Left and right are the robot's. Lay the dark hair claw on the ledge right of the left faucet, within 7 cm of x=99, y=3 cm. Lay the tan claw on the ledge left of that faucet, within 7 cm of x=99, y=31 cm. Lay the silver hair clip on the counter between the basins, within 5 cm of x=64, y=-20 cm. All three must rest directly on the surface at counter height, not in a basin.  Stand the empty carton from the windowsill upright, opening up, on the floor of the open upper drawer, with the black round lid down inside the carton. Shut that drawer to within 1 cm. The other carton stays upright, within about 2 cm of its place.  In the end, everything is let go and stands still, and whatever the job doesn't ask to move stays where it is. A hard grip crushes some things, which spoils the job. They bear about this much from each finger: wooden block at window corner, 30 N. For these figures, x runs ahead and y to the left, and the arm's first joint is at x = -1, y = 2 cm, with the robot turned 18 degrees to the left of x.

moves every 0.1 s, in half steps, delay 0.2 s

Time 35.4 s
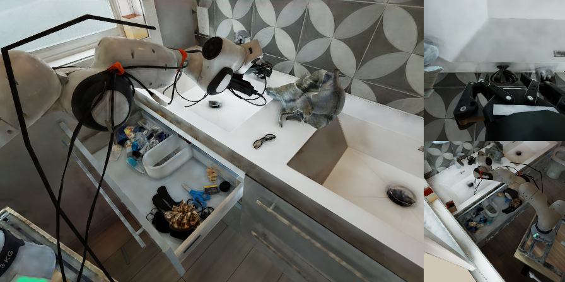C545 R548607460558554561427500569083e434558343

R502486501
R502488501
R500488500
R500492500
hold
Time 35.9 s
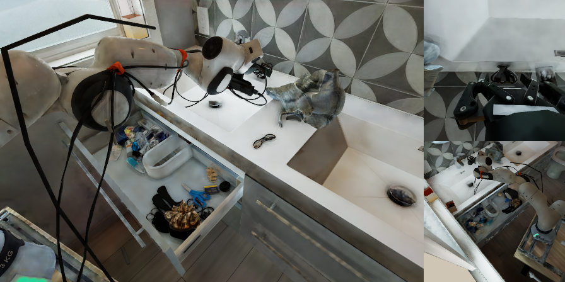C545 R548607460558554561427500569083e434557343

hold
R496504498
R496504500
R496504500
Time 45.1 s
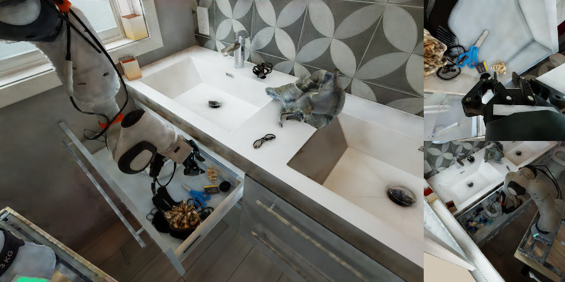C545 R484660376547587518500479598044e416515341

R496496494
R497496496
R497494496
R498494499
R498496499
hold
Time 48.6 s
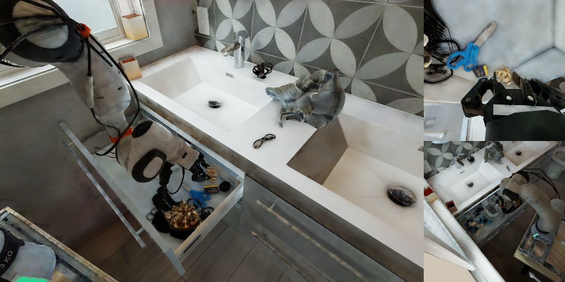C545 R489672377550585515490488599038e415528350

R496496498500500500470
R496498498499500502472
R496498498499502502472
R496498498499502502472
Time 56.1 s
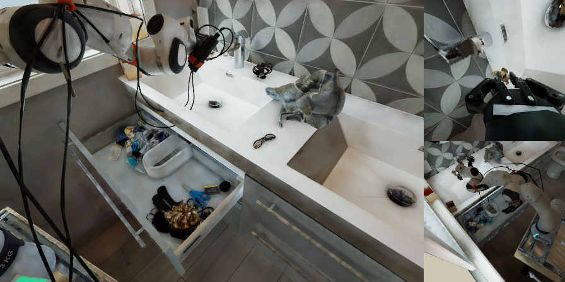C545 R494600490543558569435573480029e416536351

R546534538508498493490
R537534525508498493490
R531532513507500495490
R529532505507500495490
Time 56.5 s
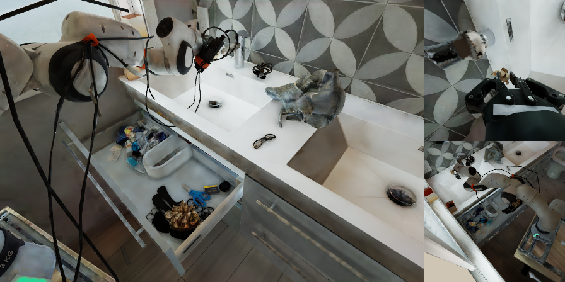C545 R498603495543557570435573480029e419550352

R524532501505500494490
R521530497505500494490
R520532494504500495490
R520528494504500495490
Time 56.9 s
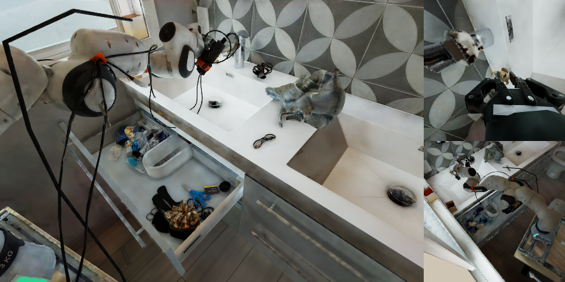C545 R499606496543556571436574480029e420557352

R521522493504500495490
R520518494
R520514494
R520514494
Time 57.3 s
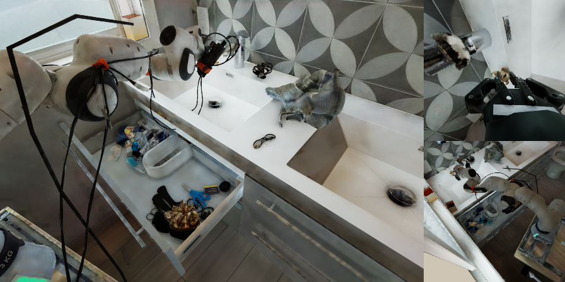C545 R499608496543556571436574480029e420560352

R519514493
R519514493
R513510495
R506510496
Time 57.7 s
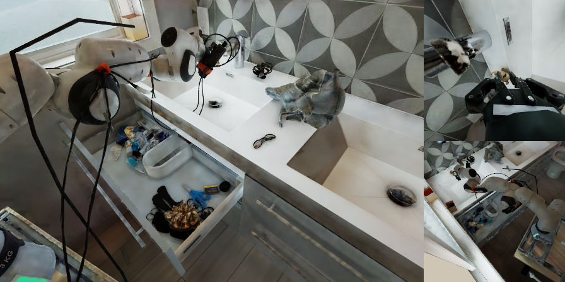C545 R500608496543555571436575481029e420563352

R501508498
R498508499
R498508499
R496508498
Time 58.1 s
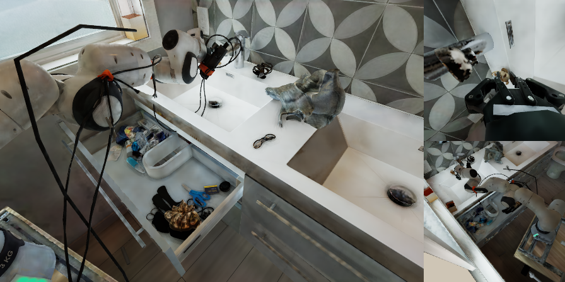C545 R502609496544553572437576482029e421565351

R496508498
R496508498
R496508498
R496508498497500501522
R496508498497500501522
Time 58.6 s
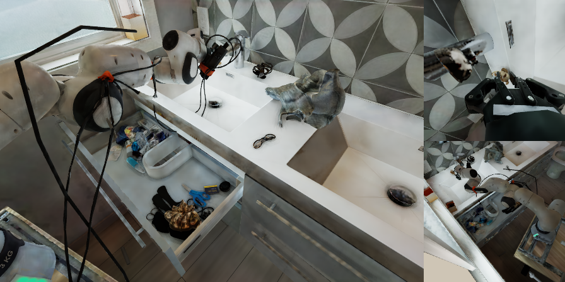C545 R502609496544553572438576482029e421566351

R496508498497500501522
R498500499500500500514
R499490502500500500506
R501482503
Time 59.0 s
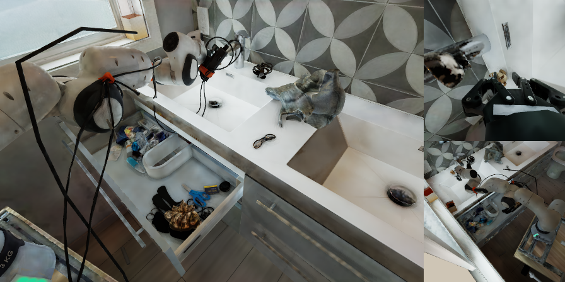C545 R501612495544554571437575481051e421567351

R501482503
R499482502
R499484502
R499492502
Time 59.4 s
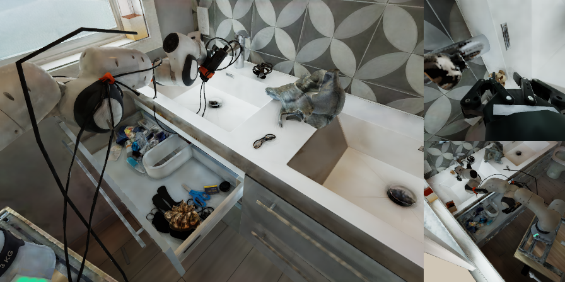C545 R501611495544554572437576482051e421566351

hold
R498504499
R498506499
R498504499
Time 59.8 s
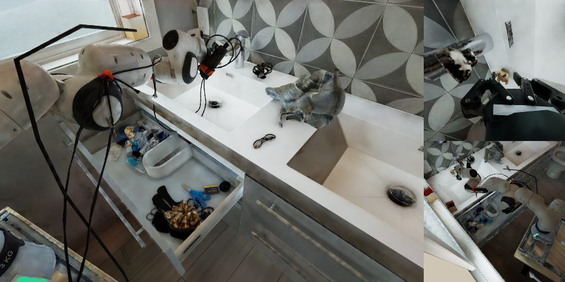C545 R502609496544554572437576482051e421565351

hold
hold
R499496502
hold
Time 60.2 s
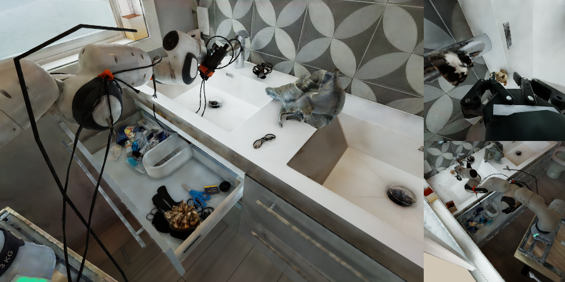C545 R502610495544554572437575481051e421565351

hold
hold
R493492492
R487486480
R477474460
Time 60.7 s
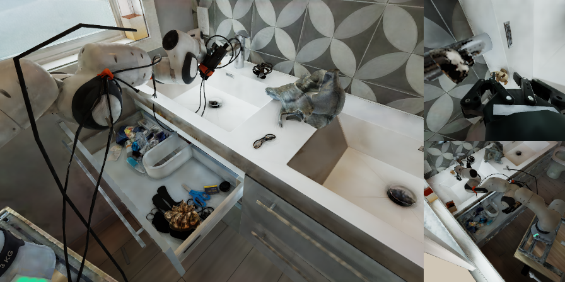C545 R501609496544554572438576482051e421562351

R455452436497502510500
R459460438496504513500
R437478410489504523500
R411508390484510539500
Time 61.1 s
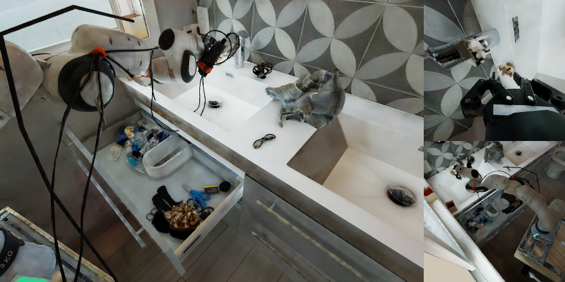C545 R499594495545546577441579487051e420547351

R386506383485514550500
R397536397481512544500
R383540397478512549500
R378520403483516554500
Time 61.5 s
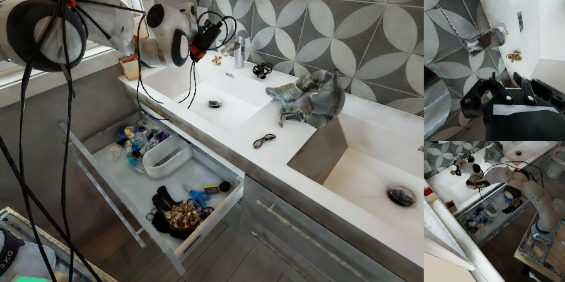C545 R493583488543549576432573491051e417527347

R370464428488520557484
R364420445491520556484
R356402468491520556487
R350402483492522554500
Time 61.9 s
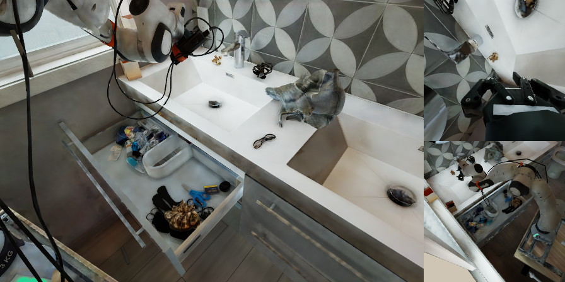C545 R476583477533565569414551493039e410507339

R349410496491524551500
R351416506489526550500
R358418514487530545500
R364416519486534542500
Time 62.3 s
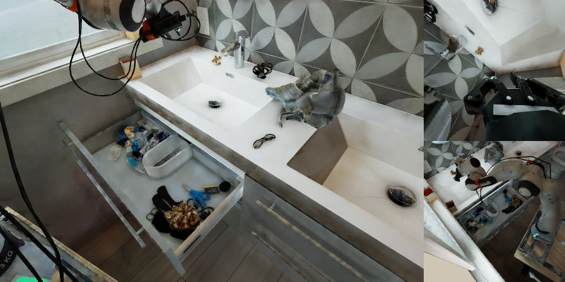C545 R454568475522575563404528501034e401495331

R367410527488538534500
R370408535486540529500
R386422543488540521500
R400436550489538514500
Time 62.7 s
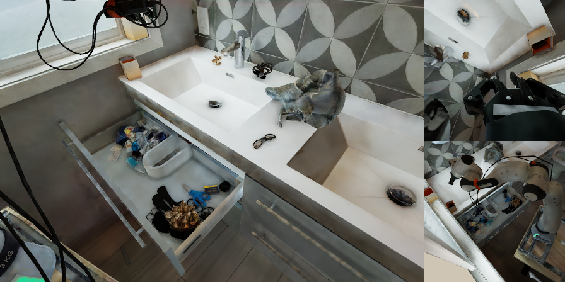C545 R435558475517582555402511515034e394491328

R418450556491536509500
R447470554493528505500
R460486565496526503500
R468500571496526500500
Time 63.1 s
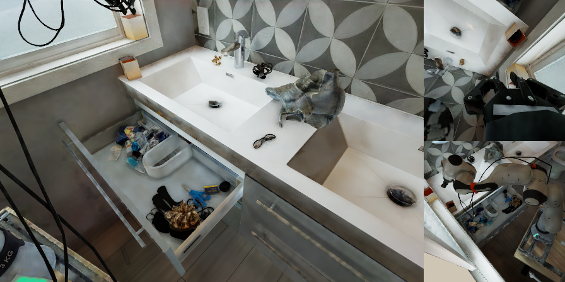C545 R417548477519587546406503533034e387492330

R470504572496526498500
R468504571496522498500
R470502566499518497500
R476502559500514500500
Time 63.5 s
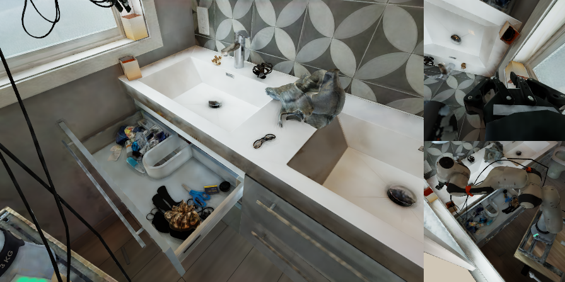C545 R414548482523588541410503544034e385496336

R481502553502510501500
R484502548501508503500
R485504546500508504500
R481504544500506504500
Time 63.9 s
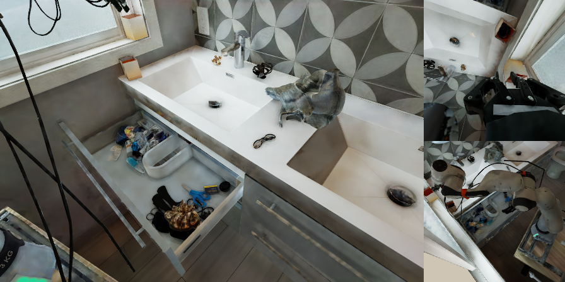C545 R412549486525589539413503550034e384502342

R479506543501506507500
R479506539502504505500
R482506533
R484504528
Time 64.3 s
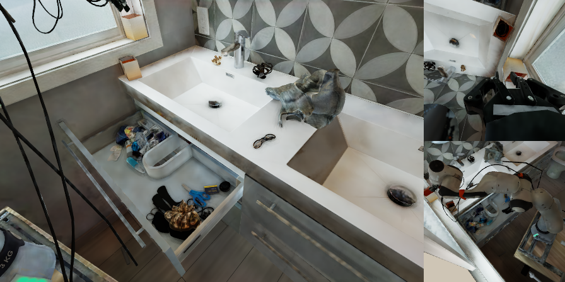C545 R411549489525589538415502552034e384506345

R485502522
R486502520
R486502520
R488498521
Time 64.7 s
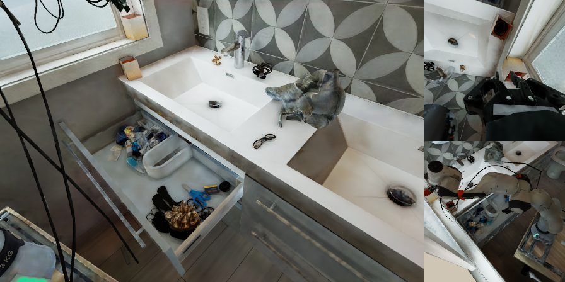C545 R411550490525589538415502553034e384508347

R491486522
R493472519506498501500
R496462513506498501500
R498464508
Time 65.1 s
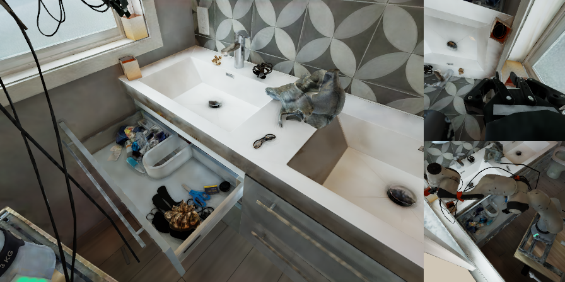C545 R409554491524590536415502553034e384511348

R501476503
R502492501
hold
R498508499
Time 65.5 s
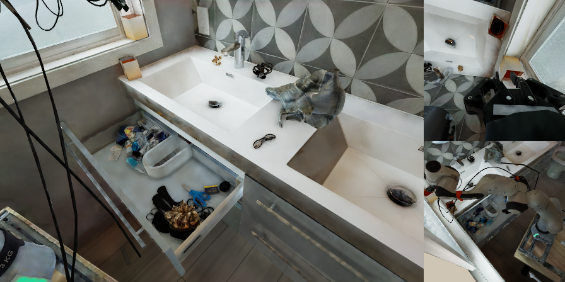C545 R409549492524589539415500553034e384512349

R498508499
R498504499
hold
hold
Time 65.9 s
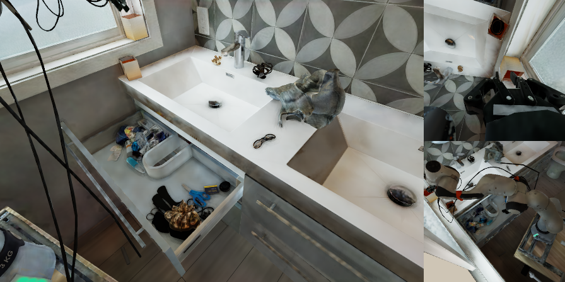C545 R409550492524589538415500553034e384513349

hold
hold
hold
hold
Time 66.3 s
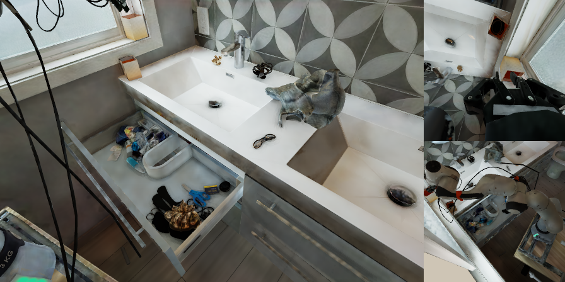C545 R409550492524589538415500552034e384513349

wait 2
R503508517509504495500
R505520536516506490500
R511536550520510485500
R514548558522514482500
R516556554517514484500
R519558549512510488500
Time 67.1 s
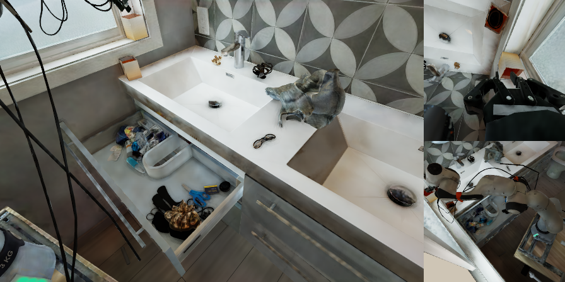C545 R410551498526586545415499553034e384514350

R522554542506508492500
R526544539505506494500
R520526532505506494500
R514512527504506495500
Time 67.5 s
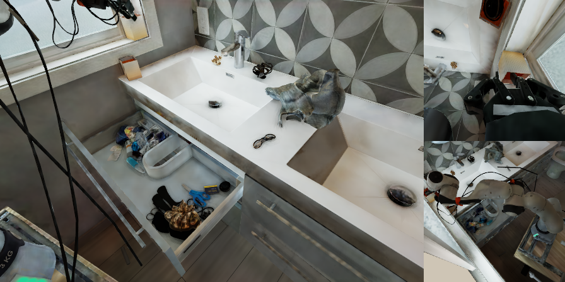C545 R412562503531583547416500555034e384520353

R507502519504506495500
R502496514504506497500
R502498510502506496500
R504498506502506496500
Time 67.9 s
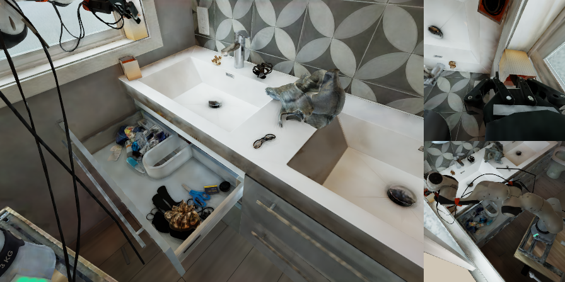C545 R413563506531582548416499555034e385524356

R504500506502504496471
R502498505501504498471
R499494502501502498474
R497492501501502498482
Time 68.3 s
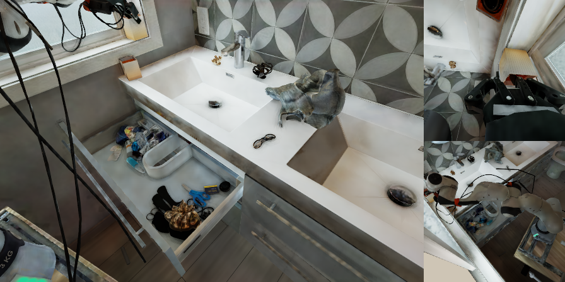C545 R414564506532581548417499556027e385526356

R498494499501500498491
hold
hold
hold
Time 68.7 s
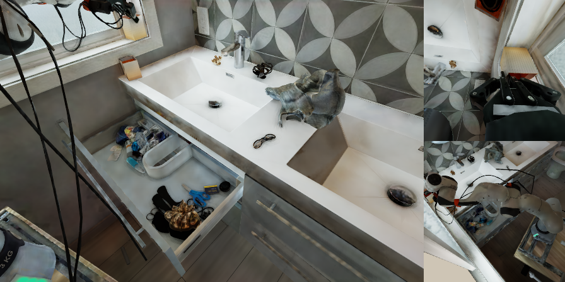C545 R414563507533581548418500557005e385528357

hold
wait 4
R500500496499492502496
R499498493499484502514
R497498488497470501500
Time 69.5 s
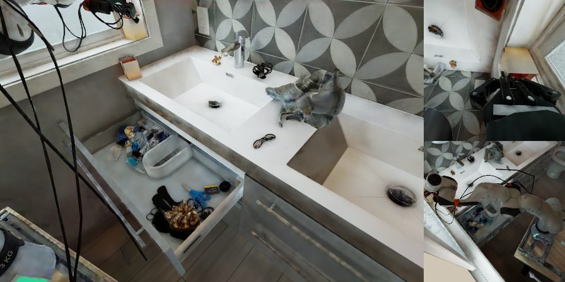C545 R414564507534581548418500557004e385527356

R495498482495460502500
R493498477494452504493
R491496473495448506486
R489496472495448506488
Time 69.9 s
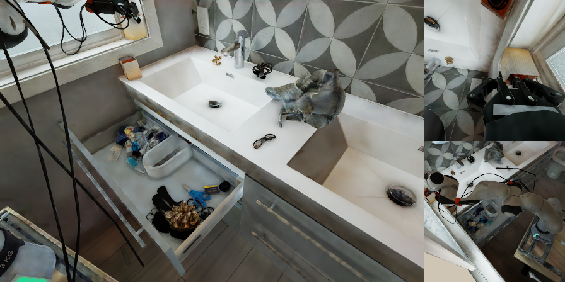C545 R415564506528581552411502545018e386522354

R488496474495450506500
R489494477497458505500
R488494483497464505500
R490494489500476504500
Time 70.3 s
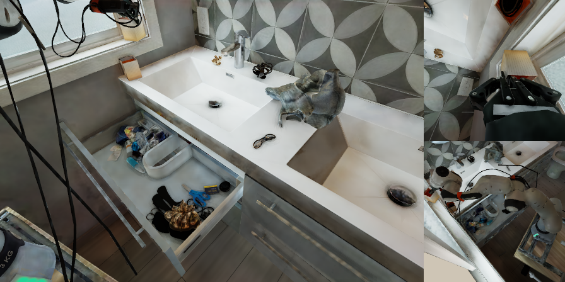C545 R414564504515583554403502524005e390516351

R493494492501484503495
R495494496503490504514
R495494497503492504500
R498494499502494505500
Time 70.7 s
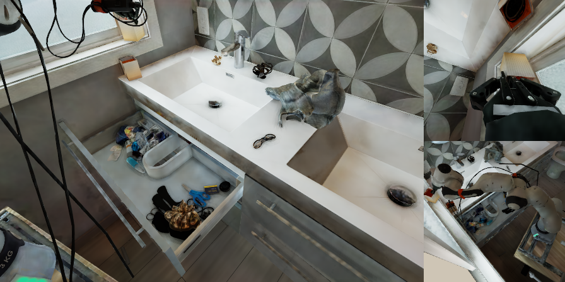C545 R413564502511583554401502516005e392514350

R501494498502494505492
R503494499
R503494499502498501504
R500496500502500501512
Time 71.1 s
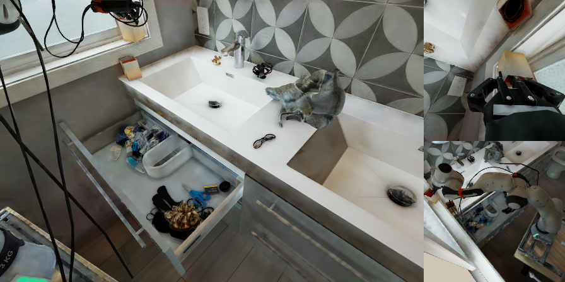C545 R413564502508583555401500514009e392513349

R497498501500500500515
R497500501500500500510
hold
hold
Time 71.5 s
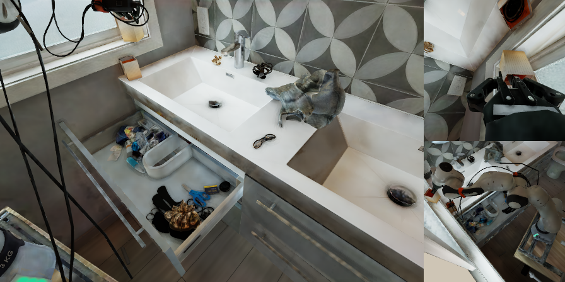C545 R413563502507583555401500513021e393513349

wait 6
R499482488
R496464476
R491446463497502501500
R486434451
R473442449486504502500
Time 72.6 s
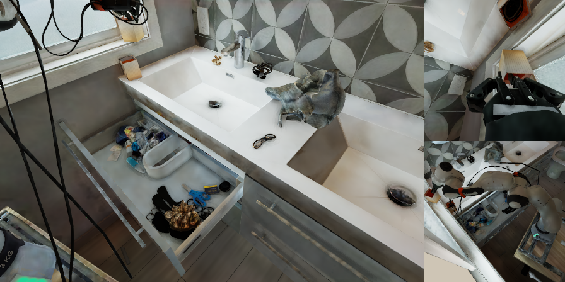C545 R413560501507582556401500513021e392510347

R465458454480506504500
R461472466479508503500
R466482479481510502500
R478488491486510502500
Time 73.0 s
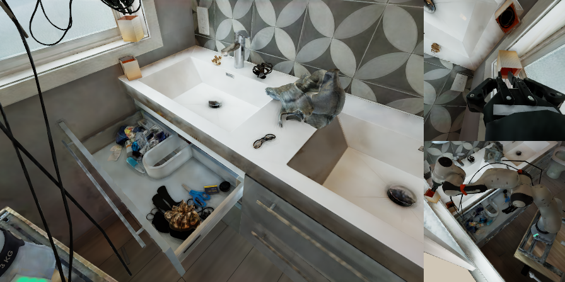C545 R409552495506585552401500513021e391506344

R485490499489510499540
R491490505489508499540
R494492508492508498540
R492492512492510498540
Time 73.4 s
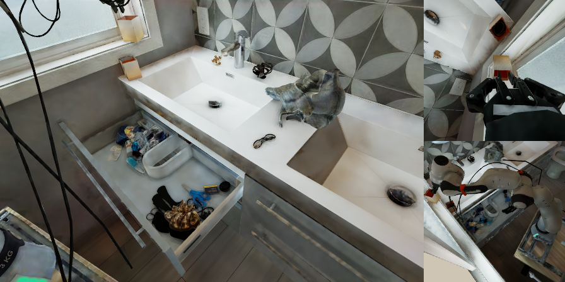C545 R404550491505589545401499514027e389505344

R494494513492510498540
R498498514495508497536
R503500517497508496528
R507502517500508496520
